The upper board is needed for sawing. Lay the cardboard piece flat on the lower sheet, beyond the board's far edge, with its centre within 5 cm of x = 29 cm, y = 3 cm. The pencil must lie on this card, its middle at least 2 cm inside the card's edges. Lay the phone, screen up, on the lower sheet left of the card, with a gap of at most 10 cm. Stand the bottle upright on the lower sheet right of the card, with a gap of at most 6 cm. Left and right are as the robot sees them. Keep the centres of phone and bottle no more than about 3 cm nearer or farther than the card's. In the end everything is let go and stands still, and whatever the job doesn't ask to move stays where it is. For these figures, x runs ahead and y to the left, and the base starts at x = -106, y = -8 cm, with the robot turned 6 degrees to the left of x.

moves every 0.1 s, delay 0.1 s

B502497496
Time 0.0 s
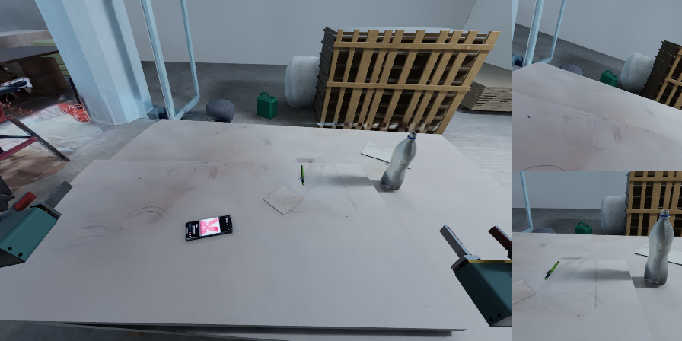C537 R602586319500498600600501500086e606633188 L395576335501495600595468498086e404640221 E500536

R500496499 B504494489
R500496499 B506490484
R500498500 B507488482
R500497500 B507487480
R500497500 B507487479
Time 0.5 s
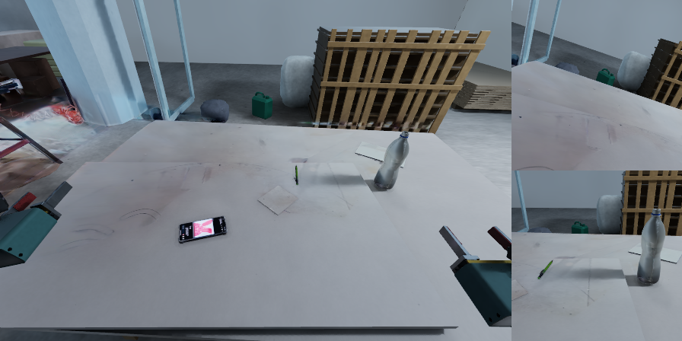C537 R603586318500498600600501500086e605633187 L395576334501495600595469497086e404639220 E500536

B507487479
B508487479
B508487480
B508487480
B508487480
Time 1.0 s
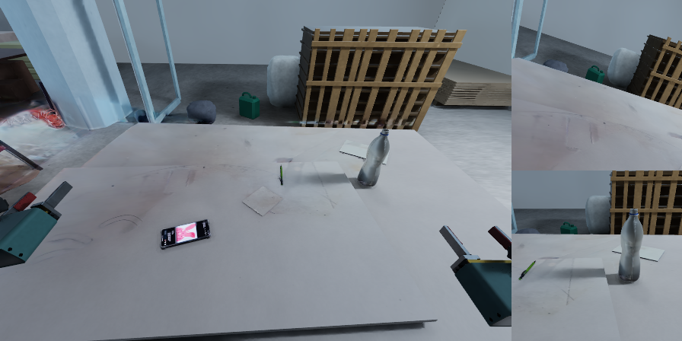C537 R604588320500498600600501500086e607635190 L397578336501495600595469498086e405642222 E500536

B507487480
B507487479
B507487479
B508487479
B508488480
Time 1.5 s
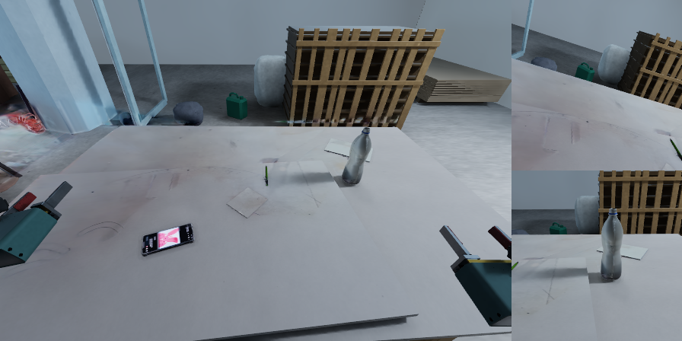C538 R602591319501498600600501500086e604638189 L395581336501495600595469497086e402645222 E500536

B508488480
B508488480
B507487480
B507487480
B507487480
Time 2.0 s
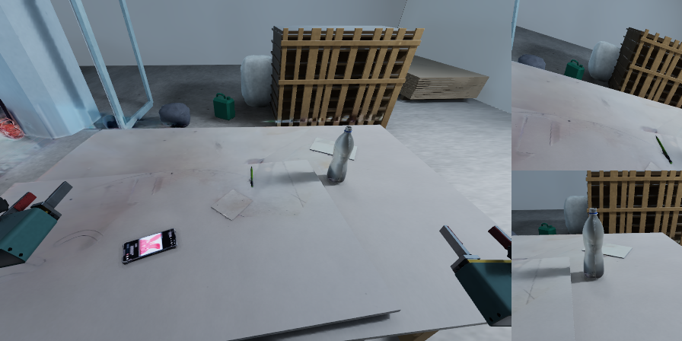C537 R600588318500498600600501500086e602635188 L393578335501495600595469497086e401642221 E500536

B508487480
B508487479
B508487479
B508487479
B508487479
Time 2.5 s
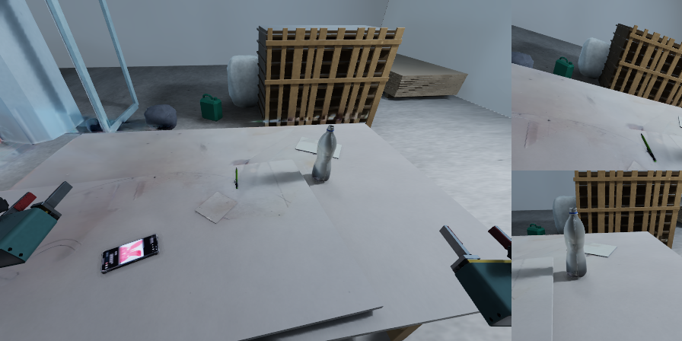C537 R605591322499498600600501501086e609638192 L398581337500495600595469498086e407645223 E500536

B508488480
B508488480
B507488480
B507487480
B507487480
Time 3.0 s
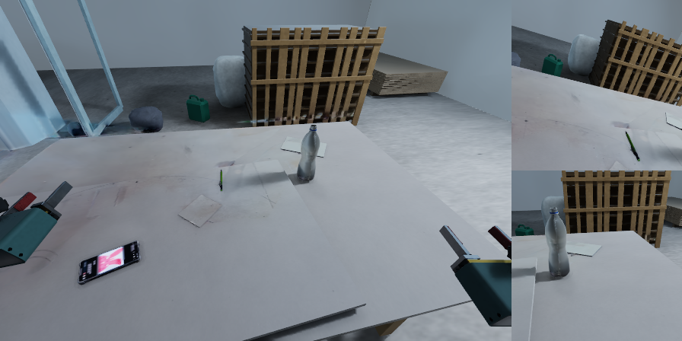C537 R601586319500498600600501500086e604633189 L394576335501495600595469497086e403640221 E500536

B508487479
B508487479
B508487479
B508487480
B508488480
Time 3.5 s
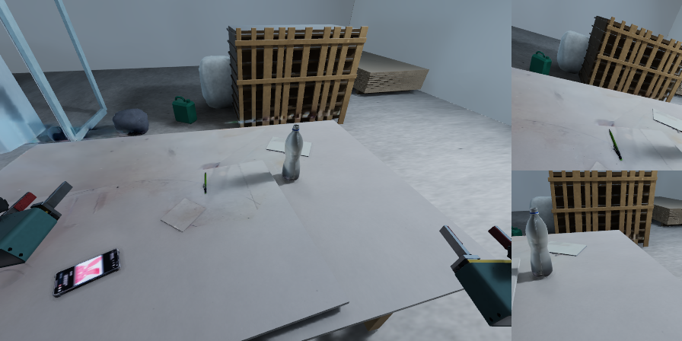C537 R602588317500498600600501500086e605635188 L395578334501495600595469497086e403642220 E500536

B508488480
B508488480
B508487479
B508487479
B508487479
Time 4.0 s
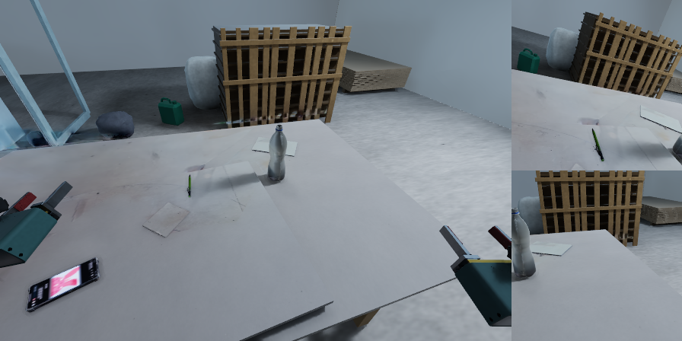C537 R603586318501498600600501499086e605633188 L396576336501495600595469497086e404640222 E500536

B507487480
B507488480
B507488480
B508488480
B508488480
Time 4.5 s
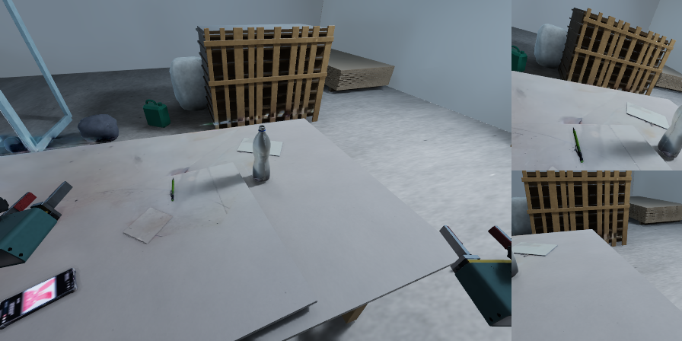C537 R602585319500498600600501500086e605632189 L395575336501495600595469497086e403639222 E500536

B508487479
B508487479
B508487479
B508487480
B508488480
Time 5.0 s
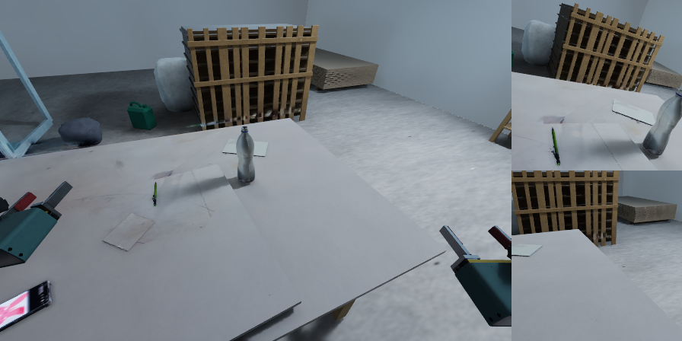C538 R603590316501498600600501499086e605637187 L396580334502495600595469497086e404644220 E500536

B508488480
B508488480
B508488479
B508487479
B508487479
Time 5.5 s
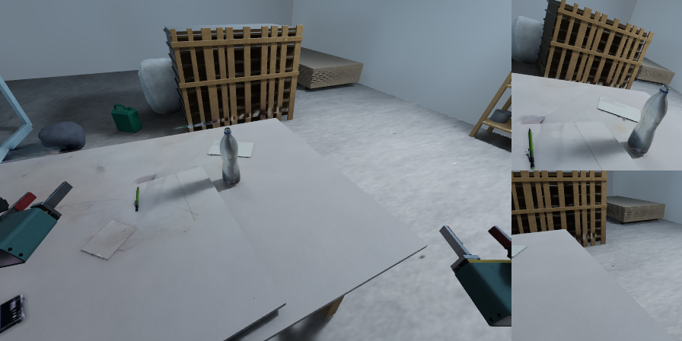C537 R603587317501498600600501499086e604635187 L396578336502495600595469496086e403641222 E500536

B508487480
B508488480
B507488480
B507488480
B507488479
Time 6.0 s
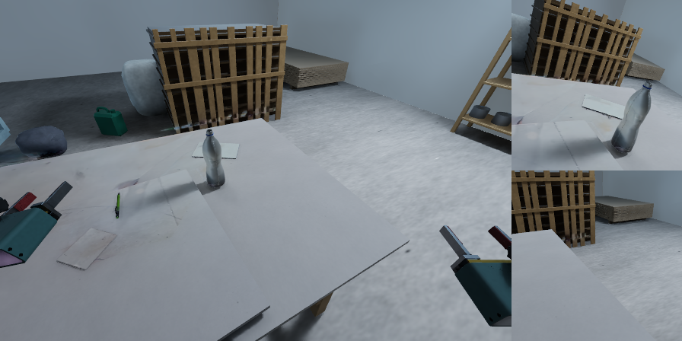C537 R600587317500498600600501500086e603635187 L393578333501495600595469498086e401642219 E500536

B508487479
B508487479
B507487479
B507487480
B507487480
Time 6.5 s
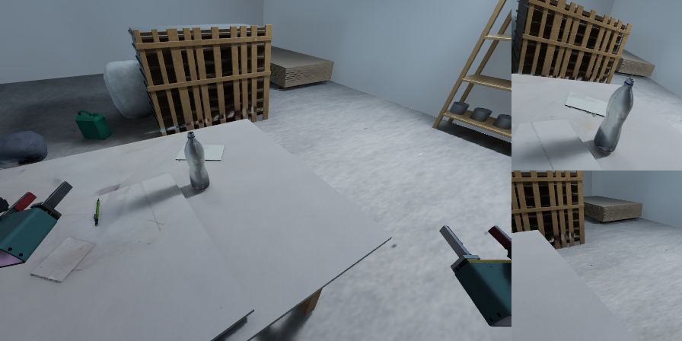C536 R604585319500498600600501500086e607632190 L397575335501495600595469498086e405639221 E500536

B507487480
B507487480
B507487479
B505490485
B503493491
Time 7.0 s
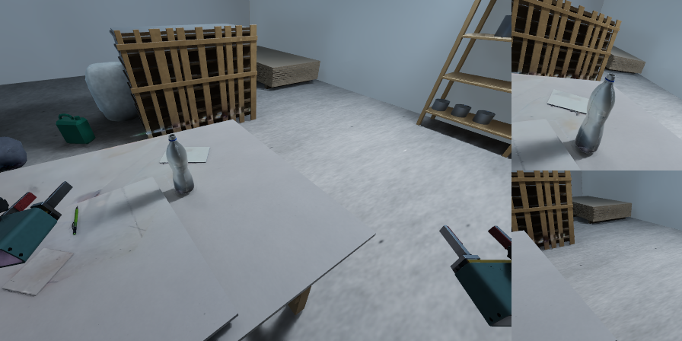C537 R602583316501498600600501499086e604631187 L395574334502495600595469497086e402638219 E500536

hold
hold
hold
hold
E688577
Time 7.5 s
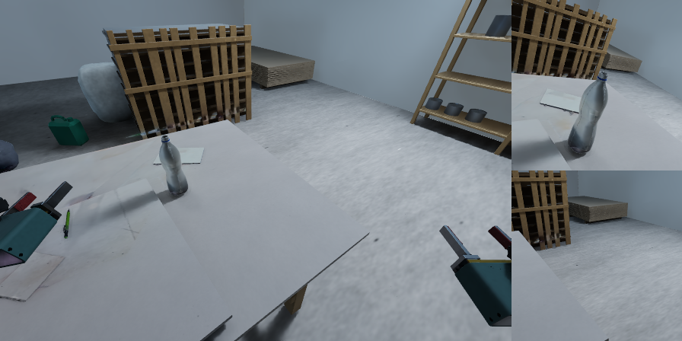C537 R603586318500498600600501500086e606633188 L396576333500495600595469498086e405640219 E504538

E688577
E646535
E575504
E520501
hold
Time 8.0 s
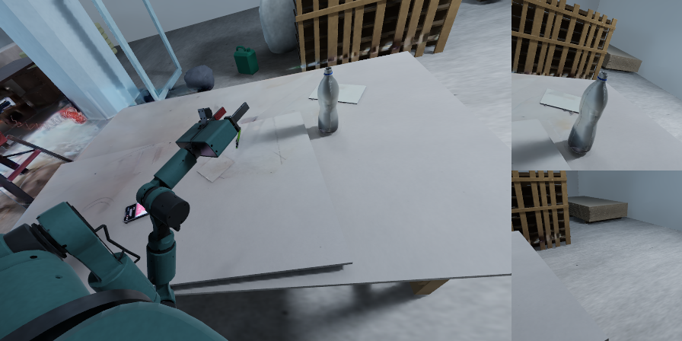C546 R628581242558498582582501442086e556628134 L469571375559495581576469443086e410635277 E537552

hold
L502504501499500501500e499500501
L506513502496500502500e496500503
L509526504493500504500e491500506
L512538506490500506500e487500509
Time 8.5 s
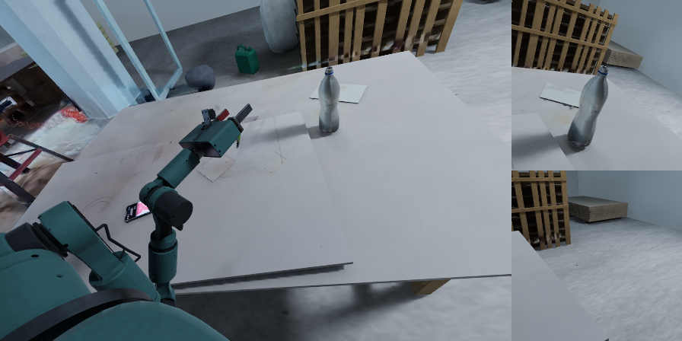C546 R628581242558498581581501442086e555628134 L471575376559499581576467444086e408635279 E537552

L511549508486499508500e484499512
L507559509484496510500e480499515
L501566510484493511500e477498515
L492570510485491512500e474496516
L481571511485488513500e473495518
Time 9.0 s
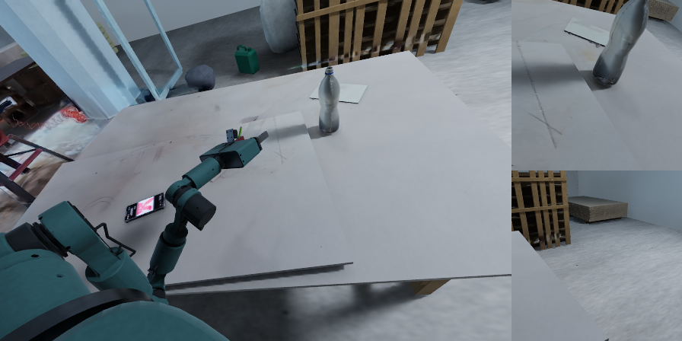C546 R628581242558498581581501442086e555628134 L474604380551530581585466459086e399634286 E537552

L470570512487484513500e473493520
L460564513490482513500e473492520
L451556514493480514500e474490520
L444546514497479513500e475489521
L440535514501479512500e476488519
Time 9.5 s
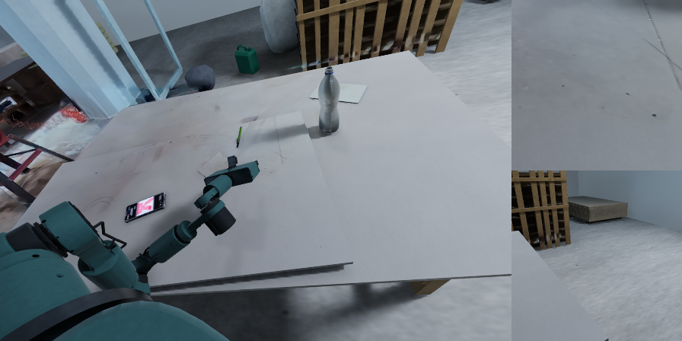C546 R628581242558498581581501442086e555628134 L454638387513554583598482496086e386630296 E537552

L440525514504480512500e478487518
L442516513506481511500e481487518
L447507511508483509500e483488515
L454501509509486507500e485489512
L463498508508490506500e488490510
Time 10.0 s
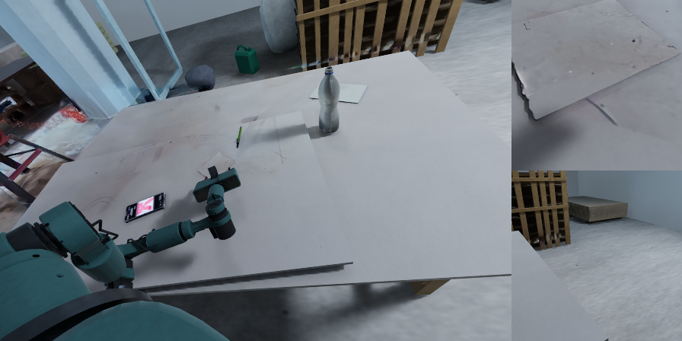C546 R628581242558498581581501442086e555628134 L425648393474545586595498530086e376624305 E537552

L473497506506493505500e491493508
L485498503504496503500e495496504
L495499501e498499502
hold
hold
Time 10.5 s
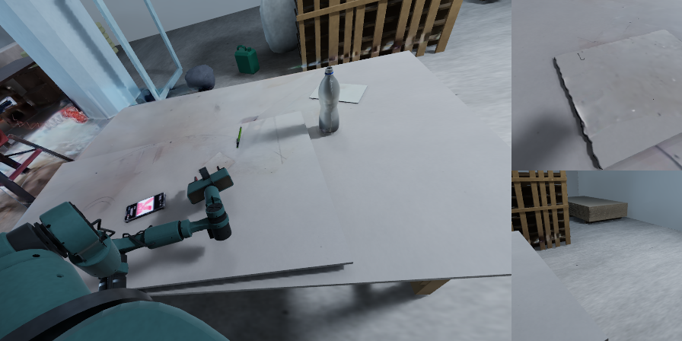C546 R628581242558498581581501442086e555628134 L415648396464536586592501538086e372621308 E537552

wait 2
L503502500500500499465
L506504501500501499465
L506504501500501500479
L505504500500501500495
L505504500
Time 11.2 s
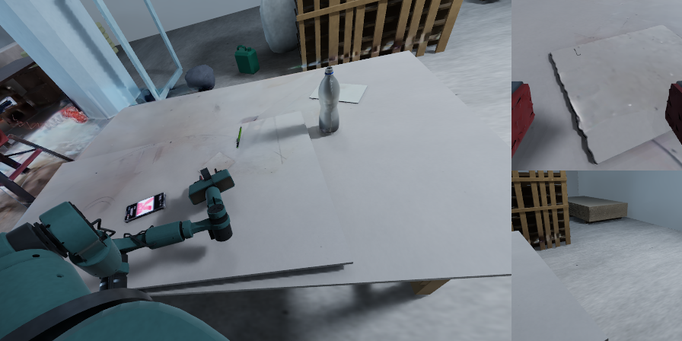C546 R628581242558498581581501442086e555628134 L416649396465536586593501538054e373621308 E537552

L504504501
L504504501500501500500
L502504500
L501504500
L501504500
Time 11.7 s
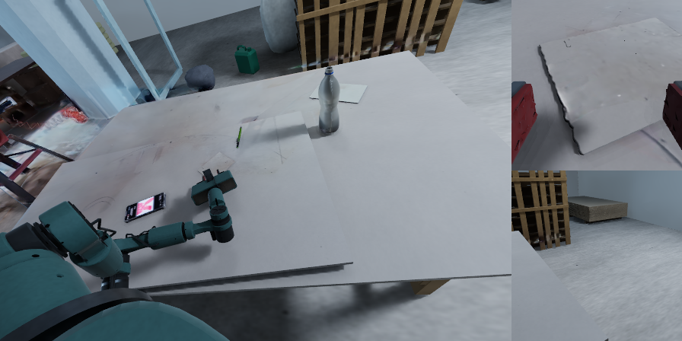C546 R628581242558498581581501442086e555628134 L418651396466536587593501537053e374622308 E537552

L501504500
L501504500
L500503500
hold
L500502500
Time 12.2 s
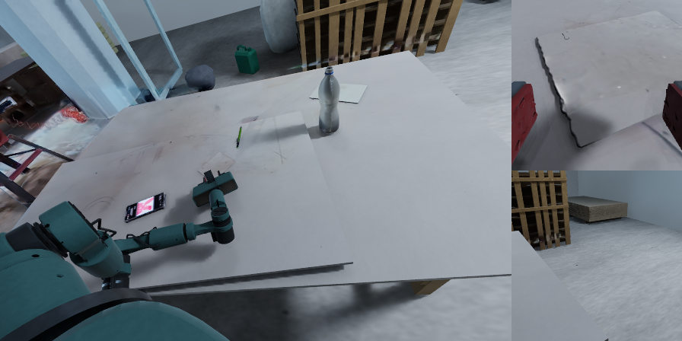C546 R628581242558498581581501442086e555628134 L418653396466536587593501537052e374622307 E537552

L501503500
L501504500
L500504500
L500503500
L500503500
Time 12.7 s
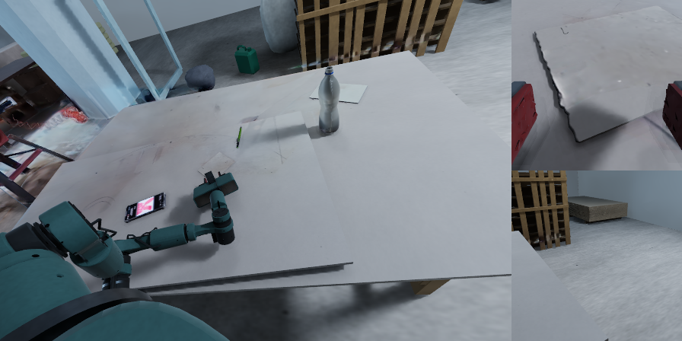C546 R628581242558498581581501442086e555628134 L418654396466536587593500537052e374622307 E537552

L501503500
hold
hold
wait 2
L500502500
L500503500
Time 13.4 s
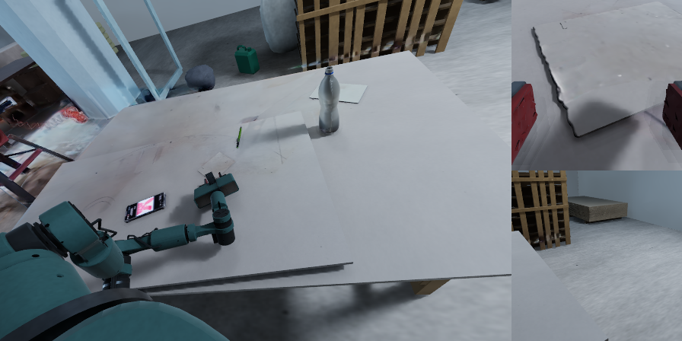C546 R628581242558498581581501442086e555628134 L418655396466536587593501537052e375623307 E537552

L500504500
L500504500
L500503500
L500503500
L500503500
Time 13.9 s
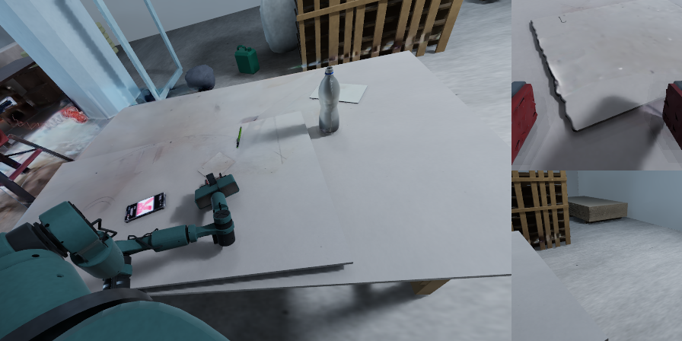C546 R628581242558498581581501442086e555628134 L418657396466536587593500537052e375623307 E537552

L500502500
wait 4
B502504500
B504508499
B507513499
B508516499
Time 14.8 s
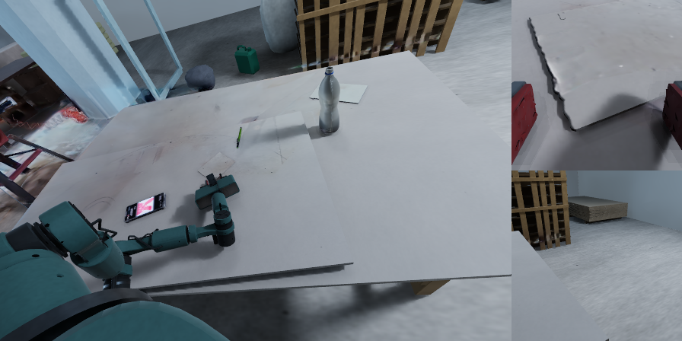C546 R628581242558498581581501442086e555628135 L418658396466536587593500537052e375623307 E537552

B508517499
B508517499
B508517499
B508517499
B508517498
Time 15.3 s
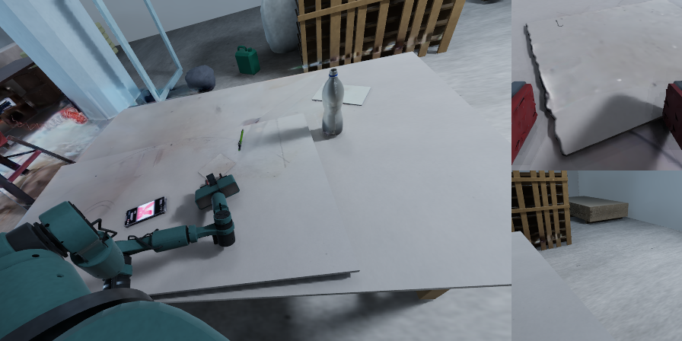C547 R627583243558498581582501442086e554630136 L416659397466536587593500537052e374625308 E537552

B508517498
B508517498
B508517499
B507517499
B507517499
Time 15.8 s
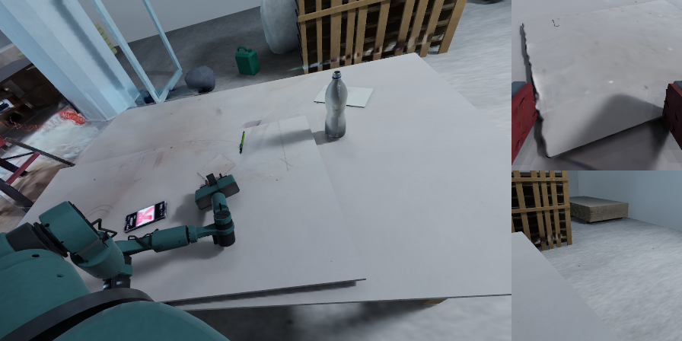C547 R630584242557498582582501443086e558632134 L418661395465536587593500537052e376626305 E537552

B507517499
B508517499
B508518499
B508518498
B508518498
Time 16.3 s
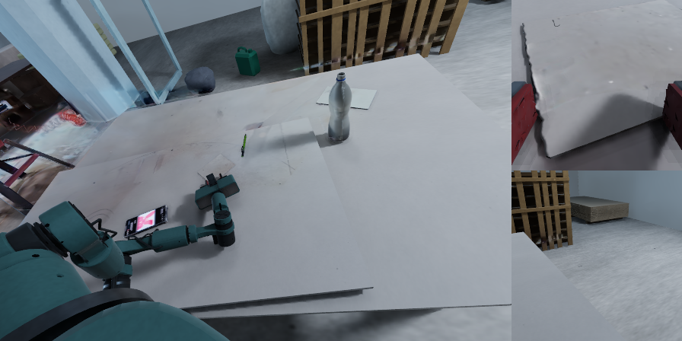C546 R632582246556498583583501444086e561630137 L418659396464536586592500539052e377624305 E537552

B508517499
B508517499
B508517499
B508517499
B508517498
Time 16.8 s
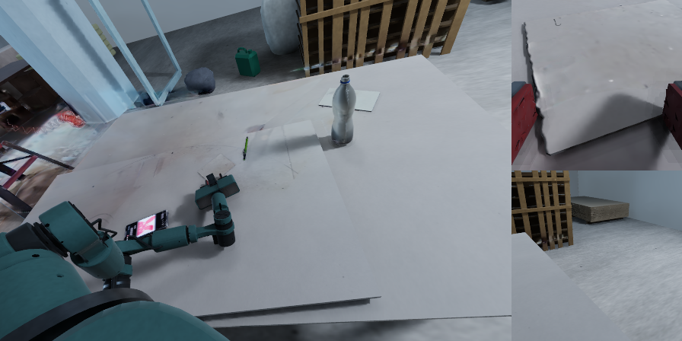C546 R628583243558498582582501442086e555631135 L417660397466536587593500537052e374625307 E537552

B508517498
B507517499
B507517499
B507517499
B508517498
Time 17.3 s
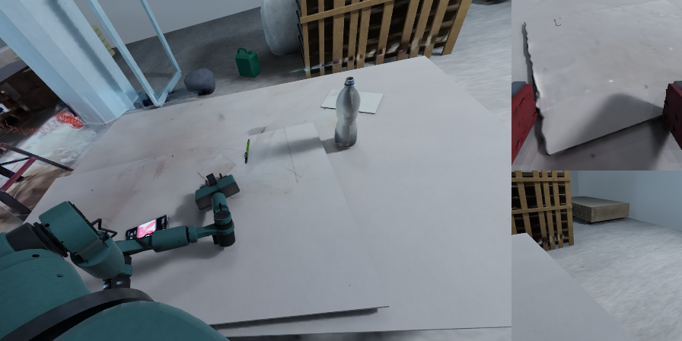C546 R627581245557498582582501443086e555629137 L414658397465536586593500538052e372623307 E537552

B508517498
B508517499
B508517499
B508517499
B508517499
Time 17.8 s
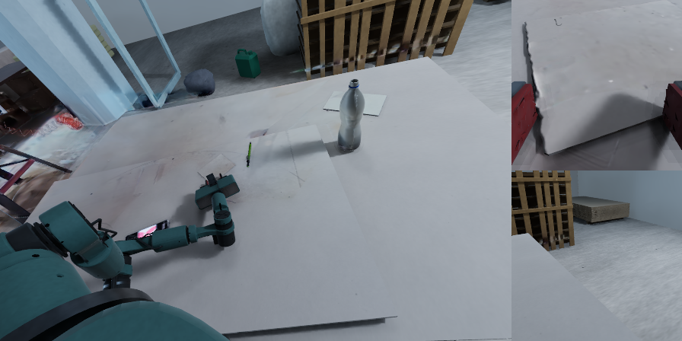C546 R628584244557498582582501443086e555631136 L416661397465536587593500537052e374626307 E537552

B508517499
B508517498
B508517498
B507517498
B507517499
